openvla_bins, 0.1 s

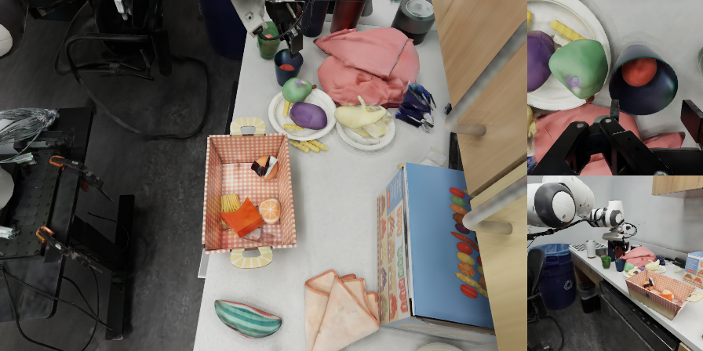R 64 -326 868, 18 36 91, -39 -83 41, 61. Camera 749, 2 -46 -89

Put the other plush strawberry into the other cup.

122 125 115 128 129 128 254
